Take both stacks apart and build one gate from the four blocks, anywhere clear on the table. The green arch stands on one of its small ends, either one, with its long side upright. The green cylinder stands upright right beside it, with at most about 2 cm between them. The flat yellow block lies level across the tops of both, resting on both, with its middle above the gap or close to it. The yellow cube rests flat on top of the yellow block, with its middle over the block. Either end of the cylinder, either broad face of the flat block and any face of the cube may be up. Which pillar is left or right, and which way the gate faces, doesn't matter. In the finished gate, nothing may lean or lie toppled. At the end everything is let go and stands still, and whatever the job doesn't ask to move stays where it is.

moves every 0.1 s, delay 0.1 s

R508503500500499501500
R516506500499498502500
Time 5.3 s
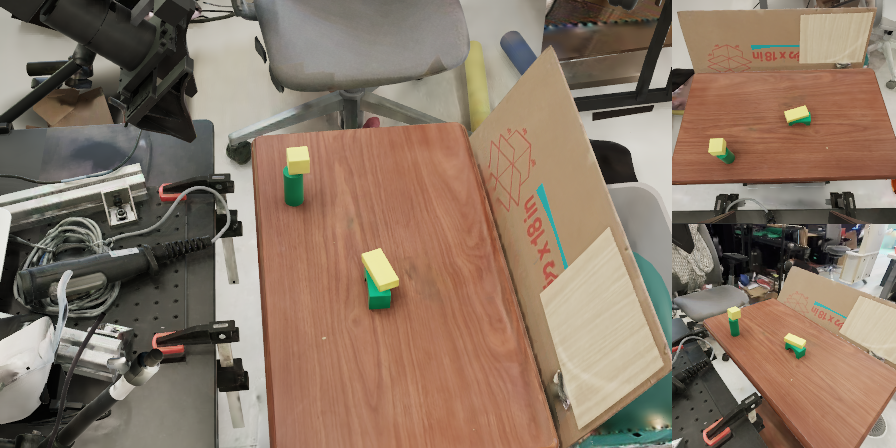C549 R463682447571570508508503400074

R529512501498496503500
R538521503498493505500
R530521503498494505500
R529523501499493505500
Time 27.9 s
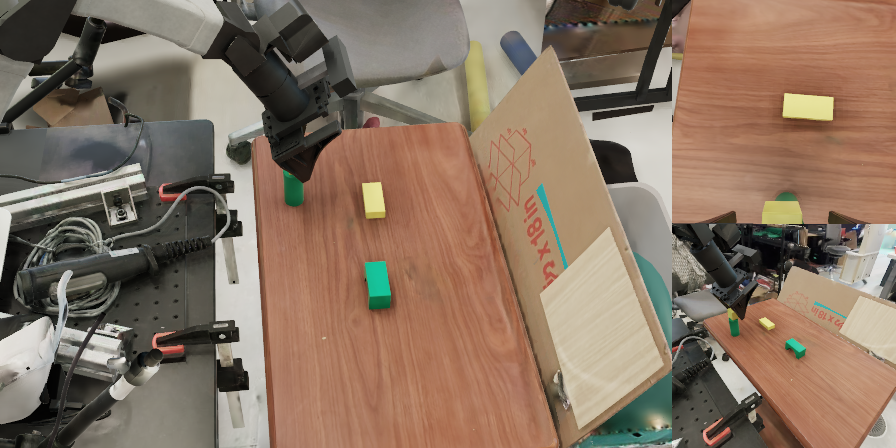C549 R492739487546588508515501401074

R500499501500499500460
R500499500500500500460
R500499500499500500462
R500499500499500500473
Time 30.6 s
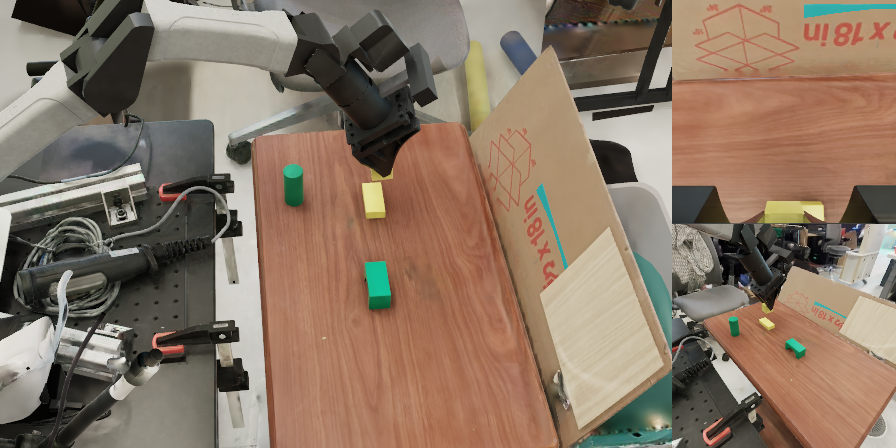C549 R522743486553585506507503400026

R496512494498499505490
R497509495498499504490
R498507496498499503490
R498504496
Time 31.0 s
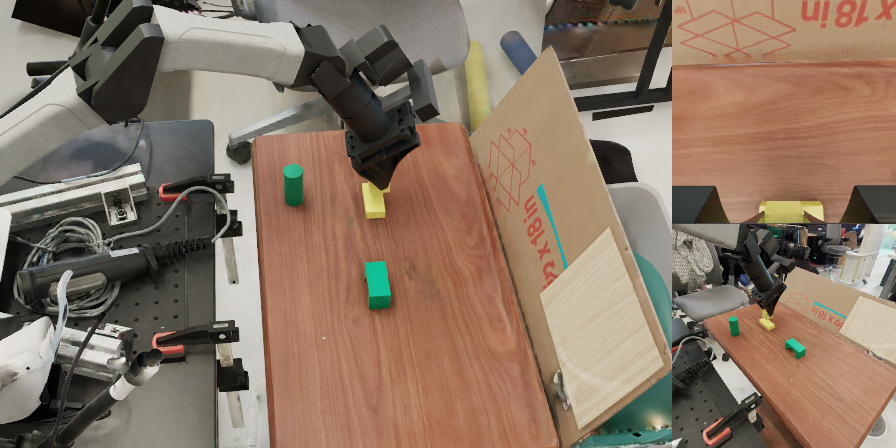C549 R521747485550587505507502400026

R497505495
R497505495499499502490
R497508495499499503490
R497508495498499503490
R497508495498499503490
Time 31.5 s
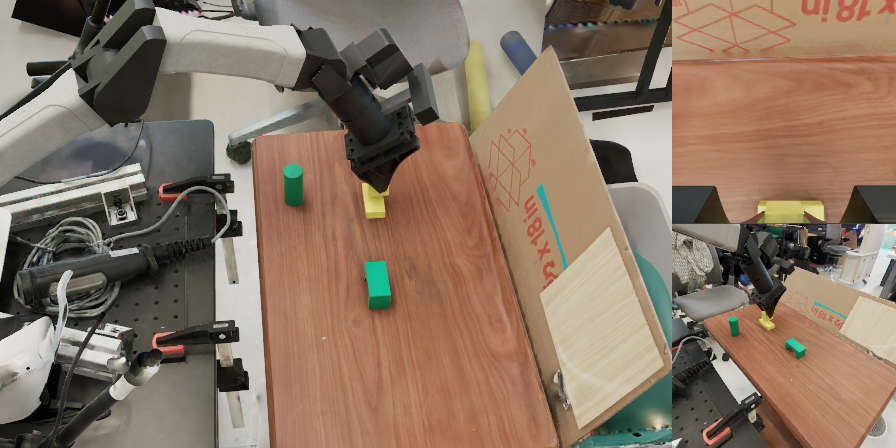C549 R520749485549587505507502400026

R498504495
R499499496
R499499496
R499499496
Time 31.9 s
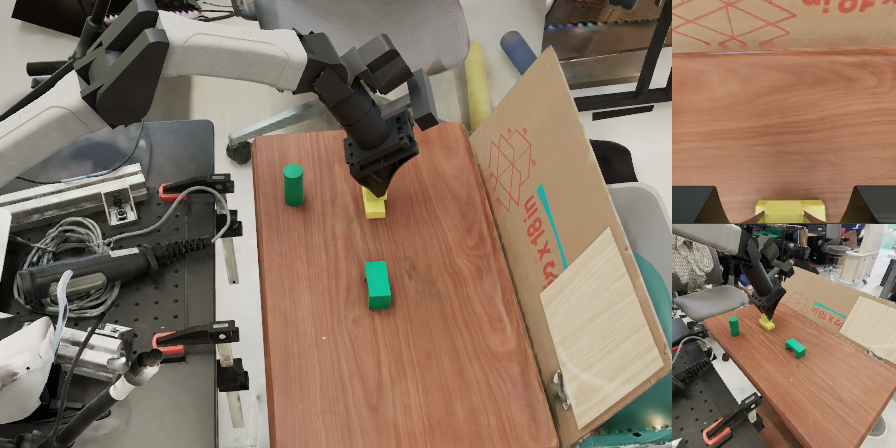C549 R520751485548588505507502400026

R499499497
R499500497
R500500497
R500500498
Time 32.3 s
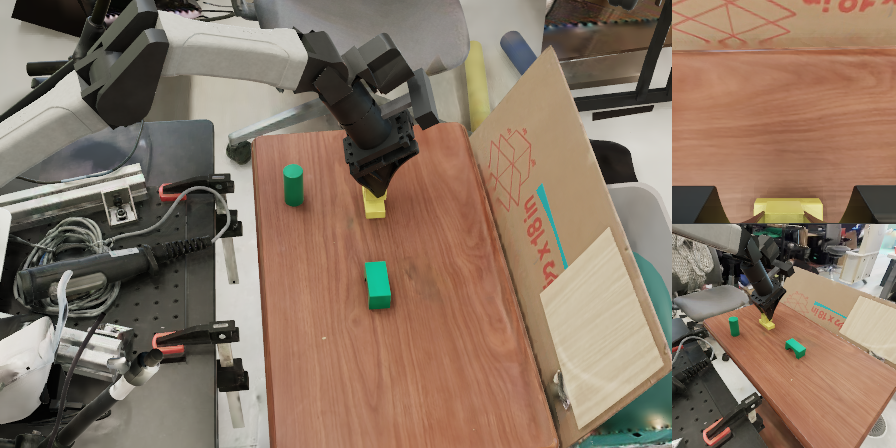C549 R519751484547588504508501400026

hold
hold
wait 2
R500500501501500499540
R500499501501500499540
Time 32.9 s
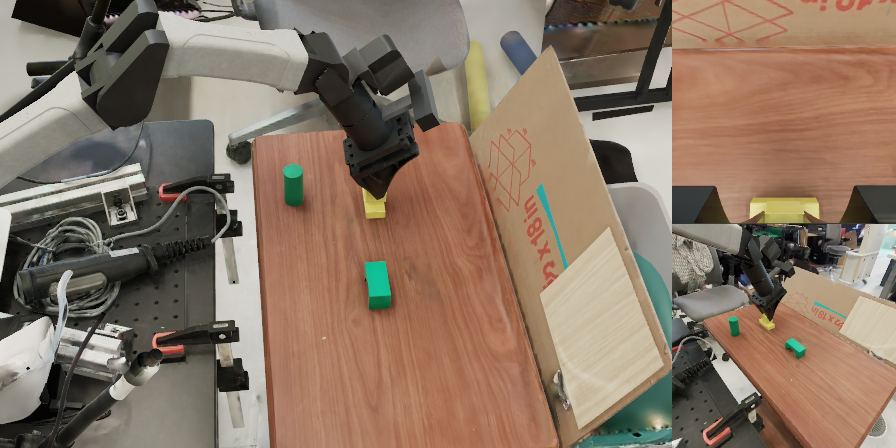C549 R520751483547588504507501400027

R500499501501500499540
R500499501501500499525
R503488502501500498505
R507477503502500495500
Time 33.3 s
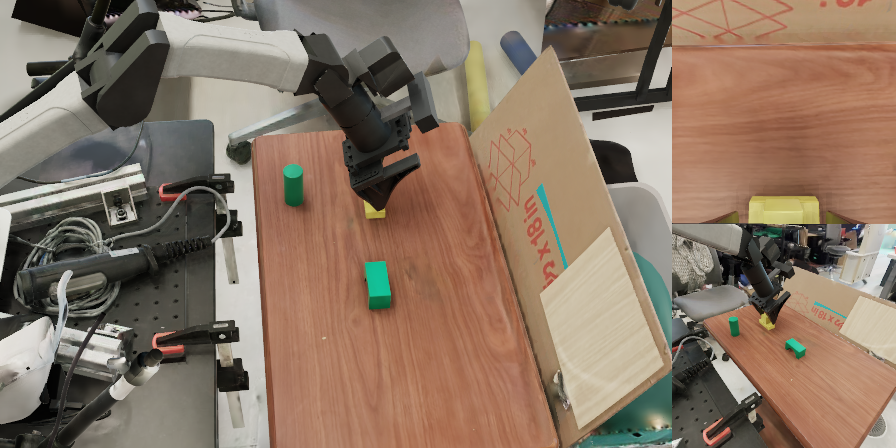C549 R519751483546589504507500400072

R511459504503500492500
R514443505504500489500
R514432503504505487500
R513424501503509486500
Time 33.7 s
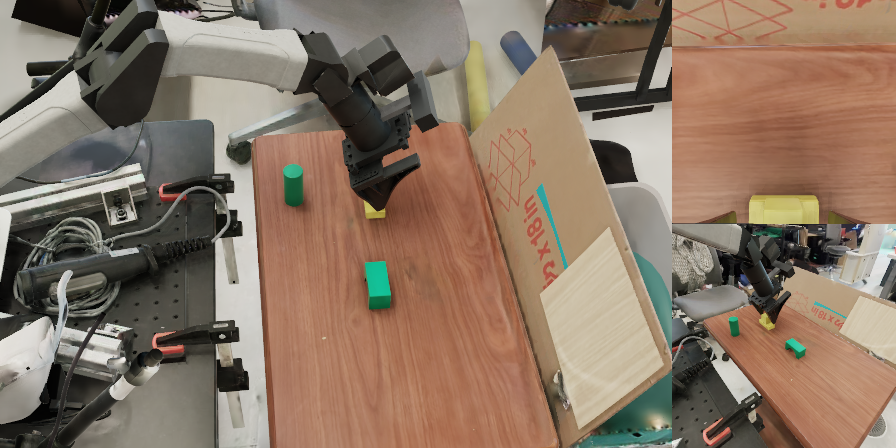C549 R519749483547588504507501400074

R508438495501517489500
R501457490498523493500
R495476484496527497500
R490485481495529498500
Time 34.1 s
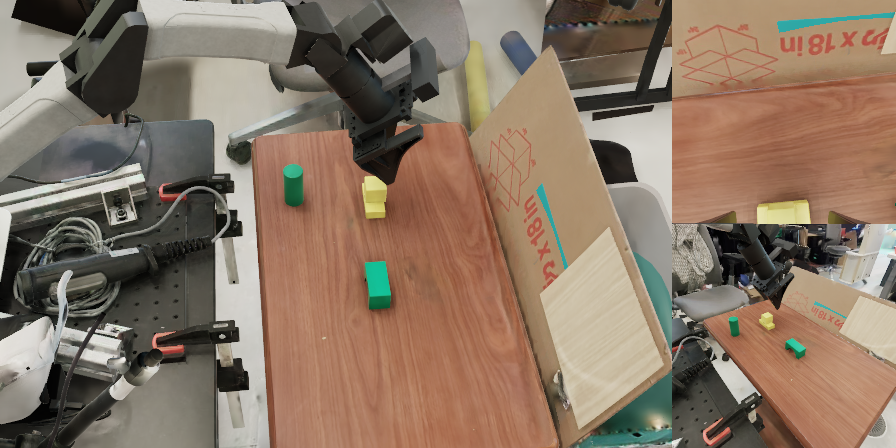C549 R522736481555584497492501400074

R489486482494530497500
R489487483493530496500
R488488483492530495500
R488490482491529495500
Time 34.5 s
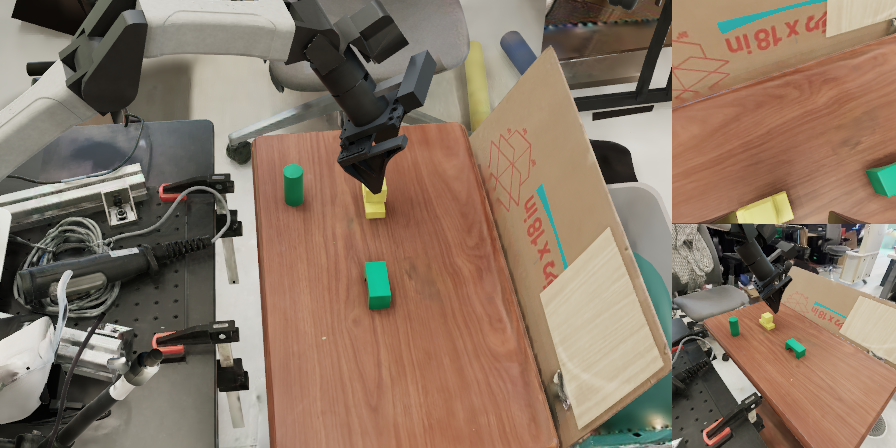C549 R519737477553583481471496404074

R490491480490529493500
R490494479489529492500
R490499478487528491500
R488505477486527492500
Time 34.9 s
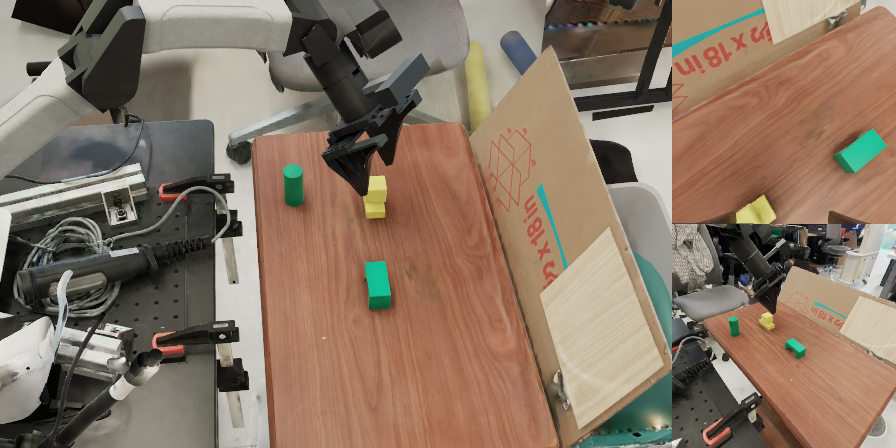C549 R517734472550577462448492415074

R487508478484526491500
R487507478484525490500
R488503478483523487500
R489500478482521486500
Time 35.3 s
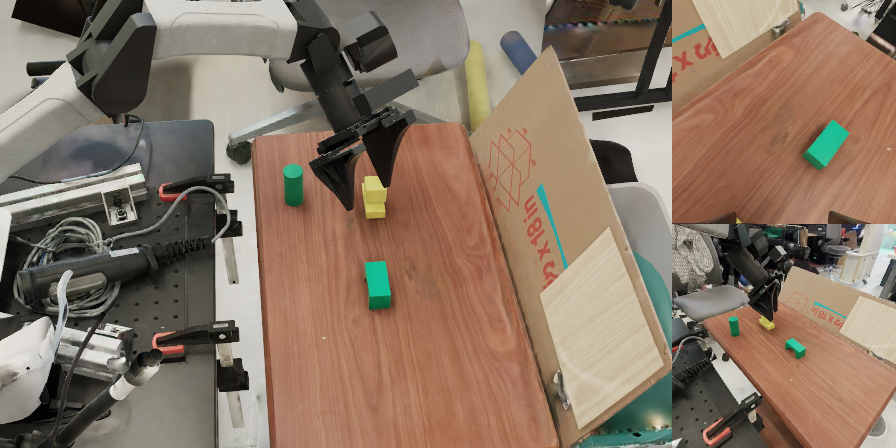C549 R513738466544568441429486431074

R492497478481519484500
R493499478480517483500
R497501478483515484500
R500501480486512485500
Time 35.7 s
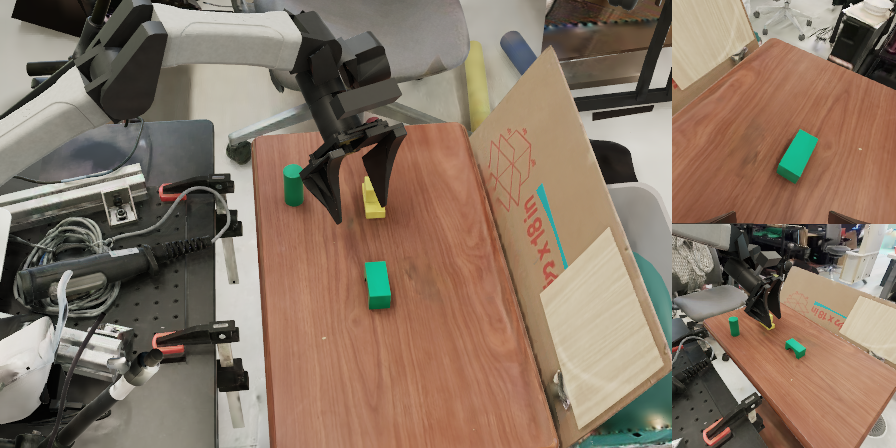C549 R511740460540552425417486446074

R503498483489509487500
R505497485492507489500
R506496489495505491500
R506497489497504493500
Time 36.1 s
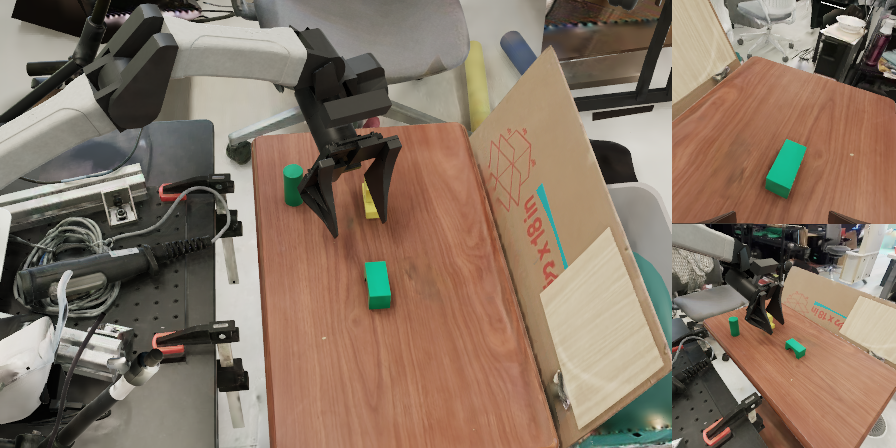C549 R511742457538542418412489454074

R506499488497504494500
R506501488497503495500
R507502489498503495500
R507502492498503495500
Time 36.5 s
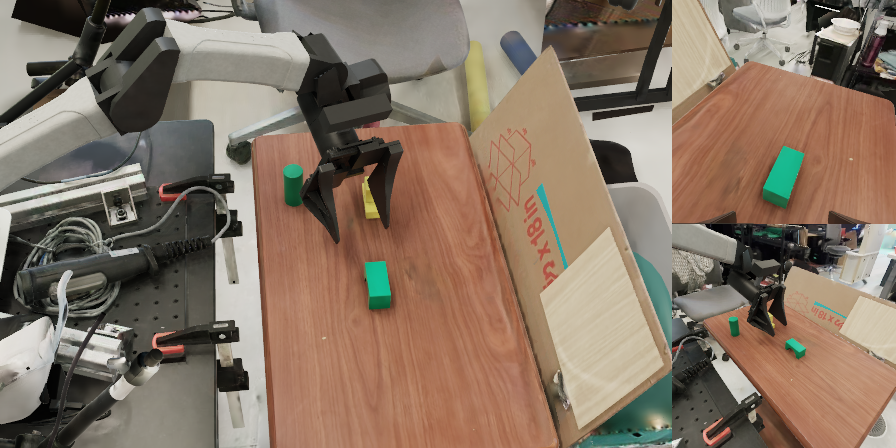C549 R511742454537541417411491456074

R505502494498502495500
R505501497498501496500
R504499497498501496500
R504498498498501496500
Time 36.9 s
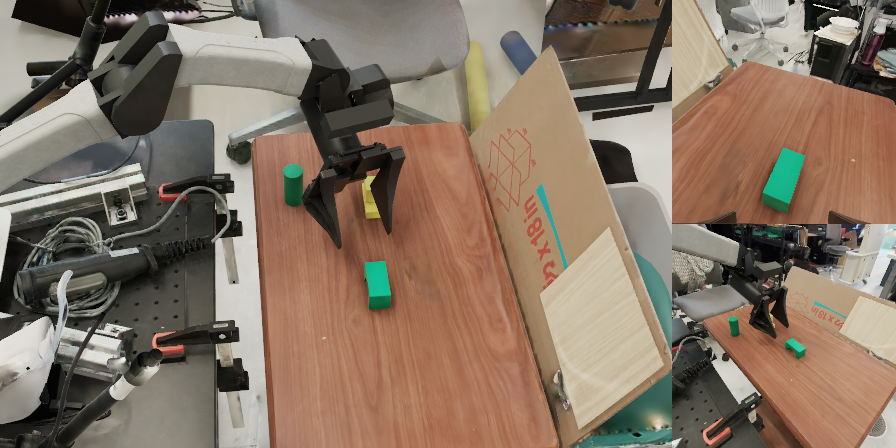C549 R512744453536541416410491457074

R503498497498501496500
R503498498498501497500
R502499498498501497500
hold
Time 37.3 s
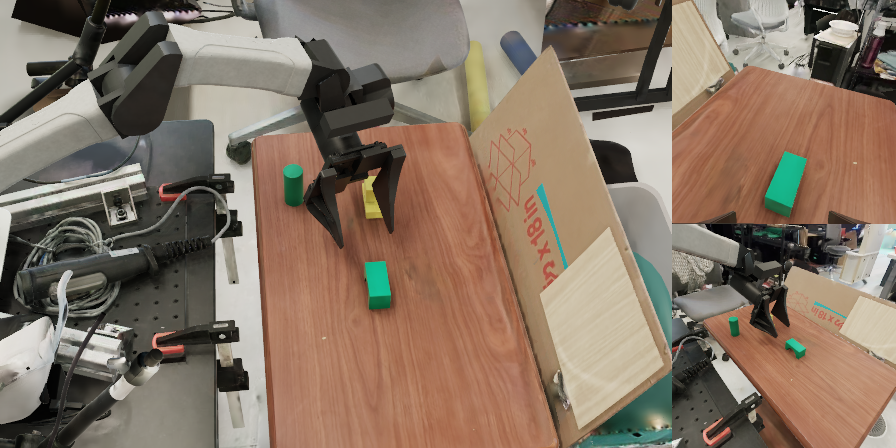C549 R512743453537539416410493457074

hold
hold
R500502500
hold
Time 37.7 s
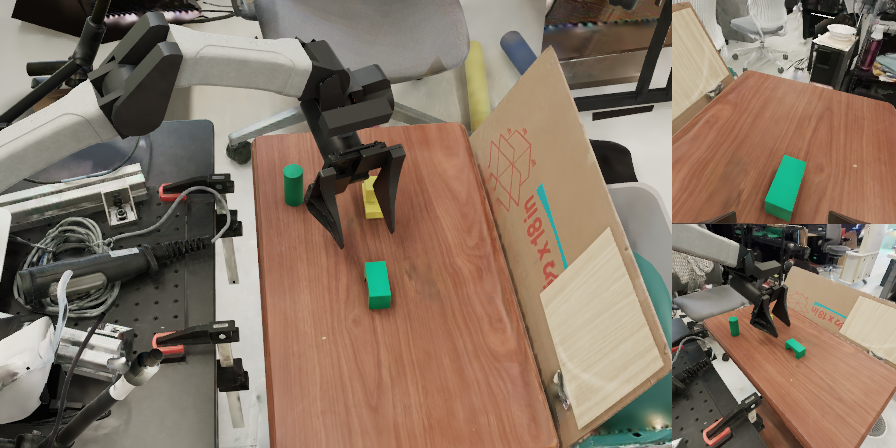C549 R513743453537537415410494458074

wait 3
R503503497501501499500
R505505494502502498500
R508509487502503496500
R511510481503504495500
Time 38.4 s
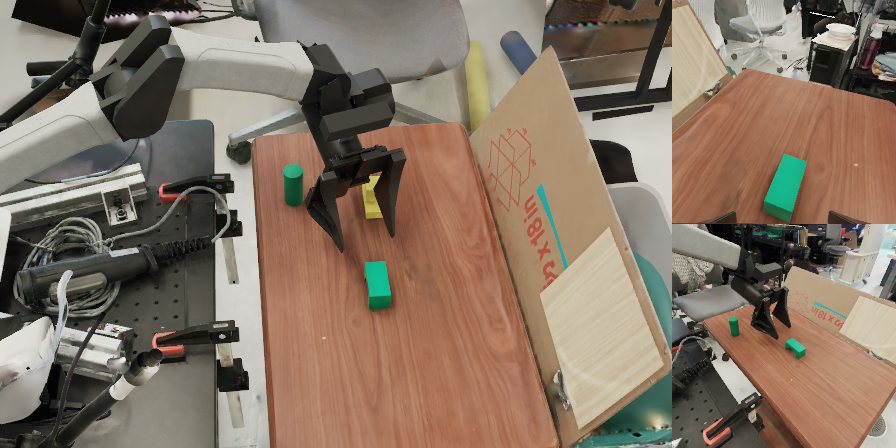C549 R513745451536537415409495459074

R511510478503505495500
R508512479502505496500
R505514483501504498500
R504509492
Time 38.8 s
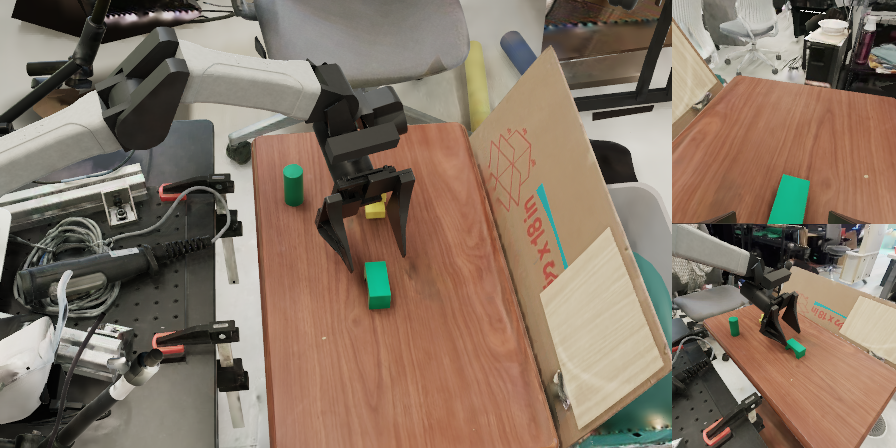C549 R516747444533537413407500464074

R505504497
R506500498502500497500
R506500497502501497500
R503503494
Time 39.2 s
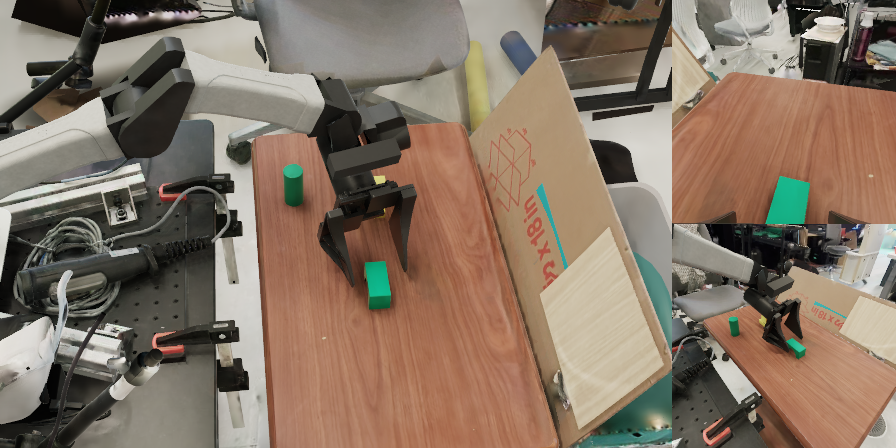C549 R517750442532537413406502466074

R500505495
R499508497500500502500
R497509500
R496509501500499503500
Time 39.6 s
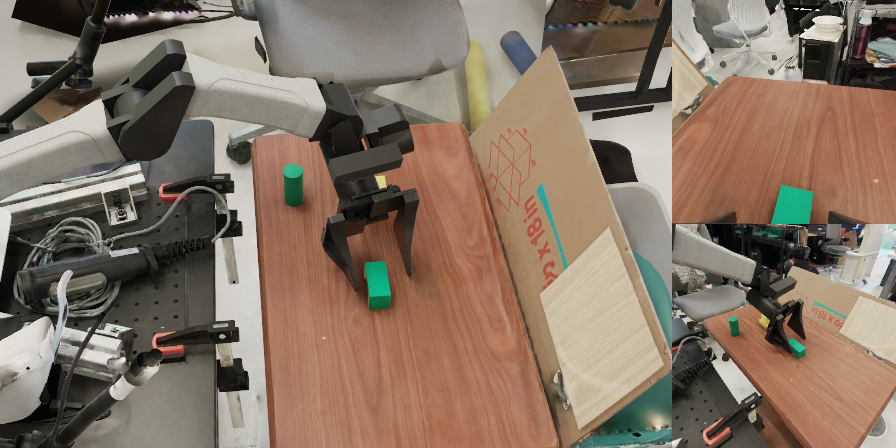C549 R518751440531537413406503467074

R497506501500499503500
R498504502
R497503502
R497503502
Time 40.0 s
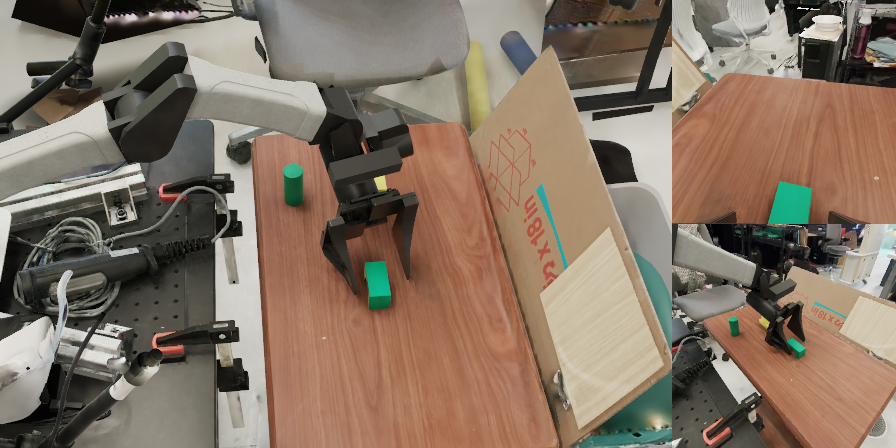C549 R517752440531537413406503467074

R497503501
R497503501
R497503501
R498502502
R500500502
hold
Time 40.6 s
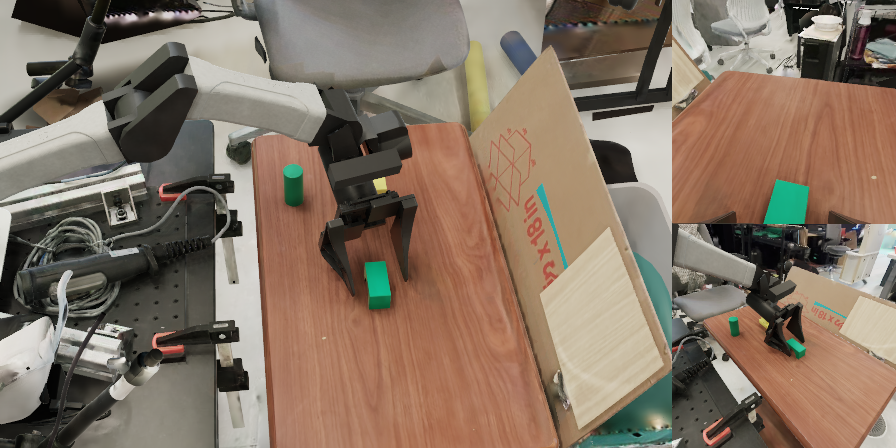C549 R517753440531537412406501467074

hold
R500500501501500500460
R500500501501500500460
R500500501501500500460
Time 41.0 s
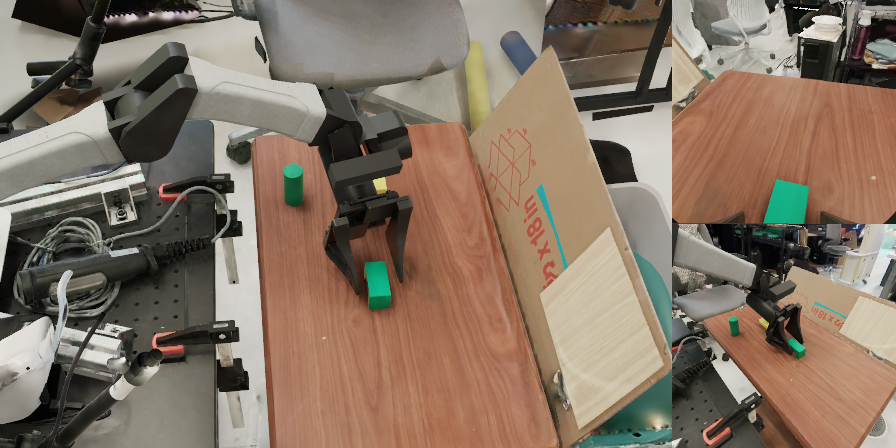C549 R517753440531537412406501467049

R500500501501500500462
R500500501500500500473
R500500501500500500474
R500500500500500500475
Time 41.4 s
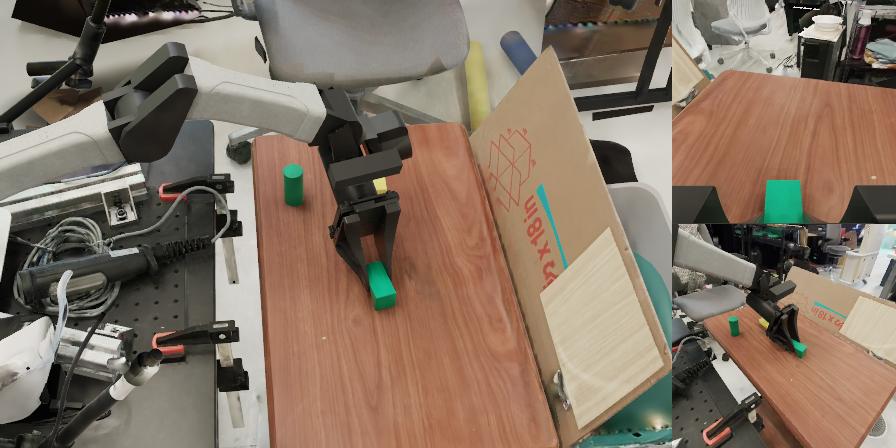C549 R517753440531537413406501467026

R500499500500500500475
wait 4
R503489501501500498490
R506479502501500496490
R510462503502500492490
R514444504503500488490
R515436505509499489490
R515429507514498489490
R510441509519497495490
R503460508521496501490
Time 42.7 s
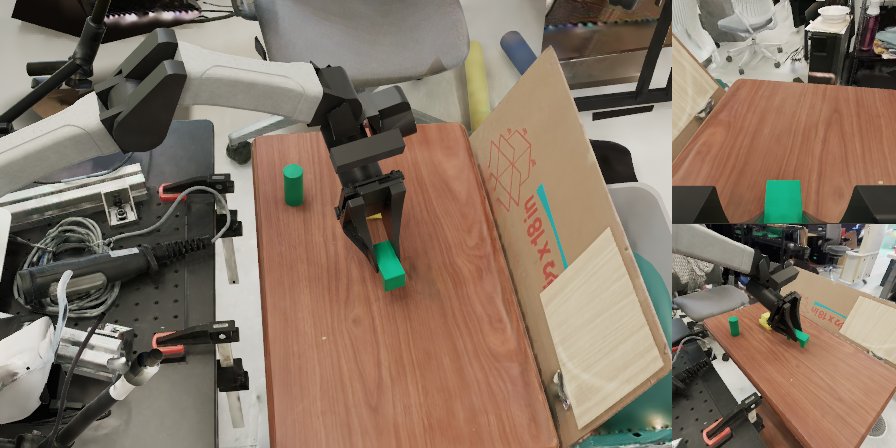C549 R520743443535543417406510466026

R495481507523494508490
R491491508524493511490
R489489512525493511490
R488483516525492510490
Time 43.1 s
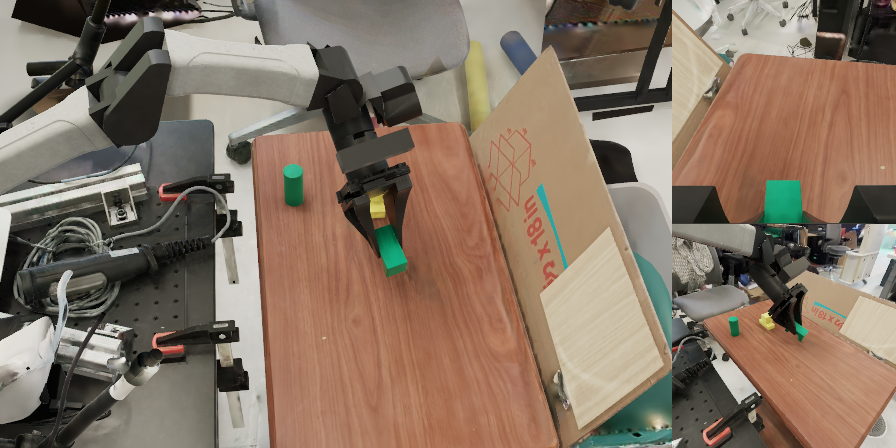C549 R519743445533565432407510465026

R488479519526492508490
R489476521526492507490
R487477521526493507490
R484482521525493509490
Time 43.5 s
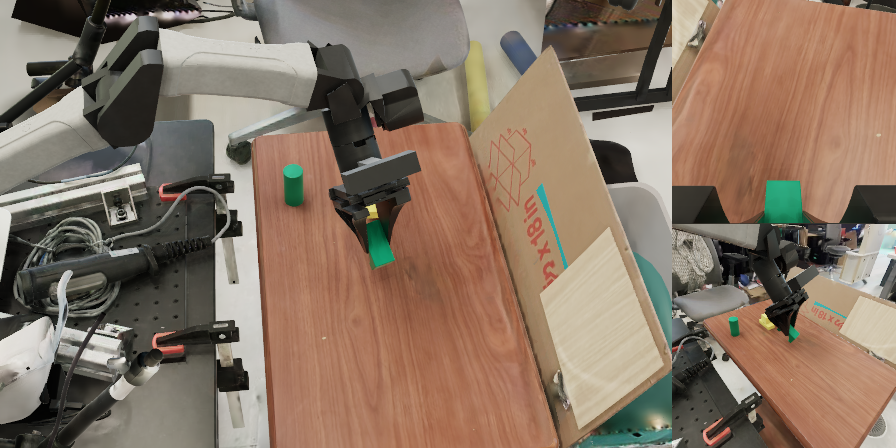C549 R515743451528583452408509462026

R481485522525493510490
R480485523526493510490
R481484524526493509490
R482484524526494508490
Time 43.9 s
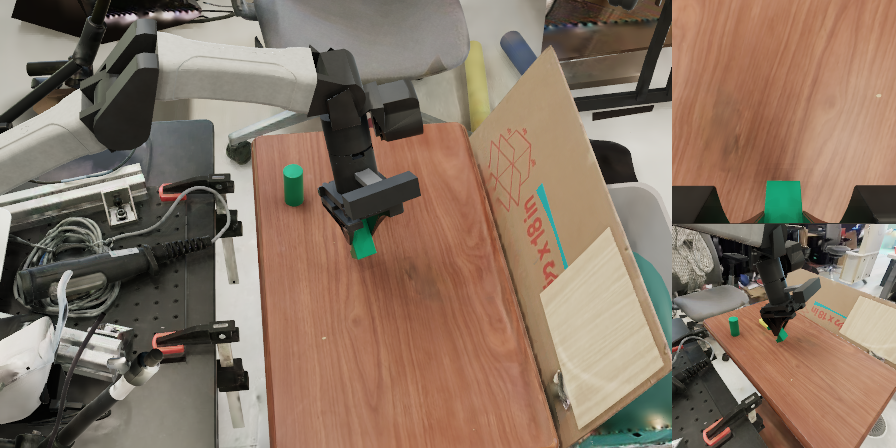C549 R509746457517596476409506460026

R481484523526494508490
R480485523526495509490
R478486523525495510490
R476488522525496511490
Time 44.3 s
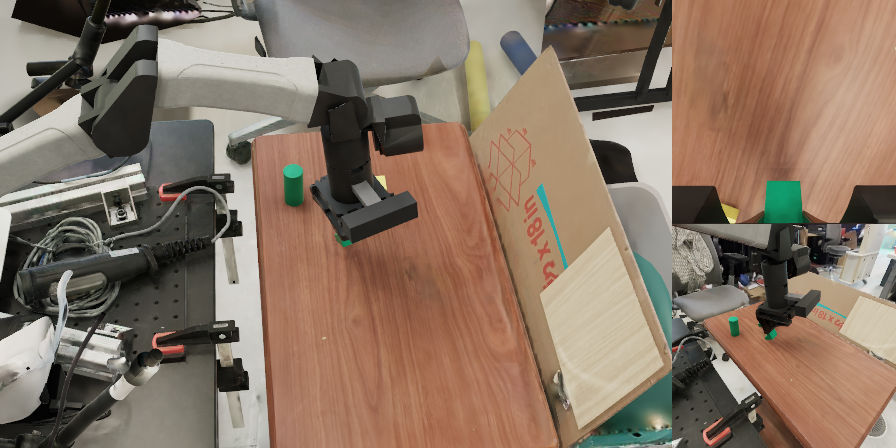C549 R504746463509600497409507459026

R478489522524497510490
R479491521523497510490
R480495519521498510490
R479499517519498510490
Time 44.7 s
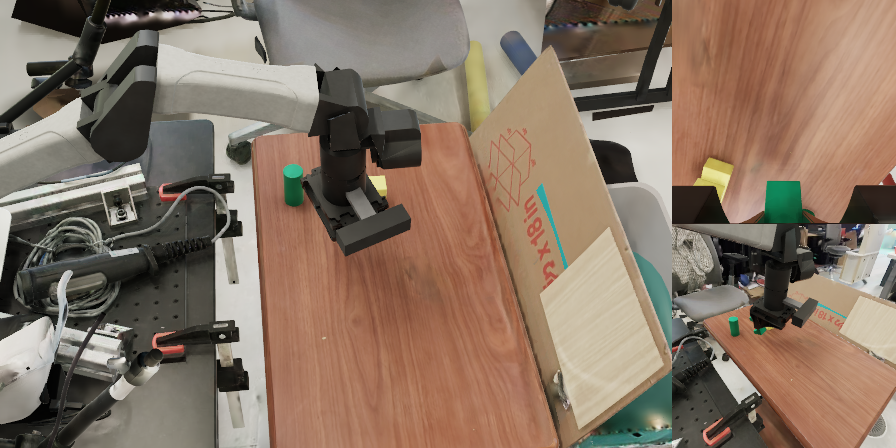C549 R499743470499597523409509459026

R481507514513499509490
R482512511507499508490
R485514508504499507490
R489513507502500505490
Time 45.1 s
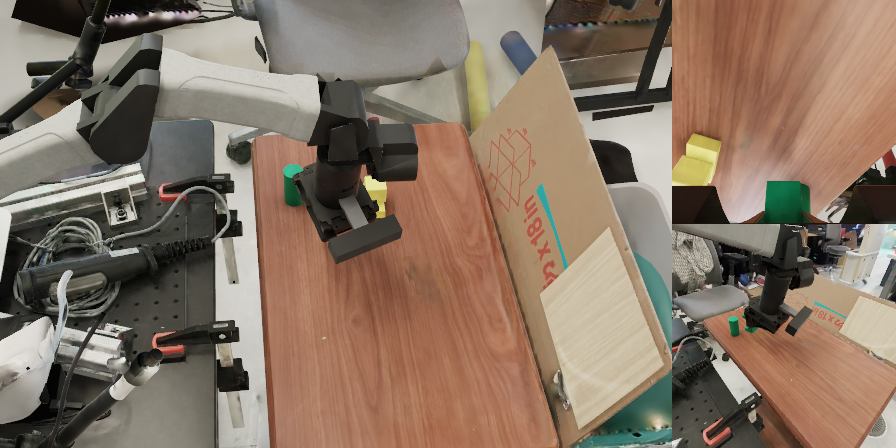C549 R495743473493594533409508460026

R492512505501500504490
R492513505500500503490
R493512506
R493513507500500502490
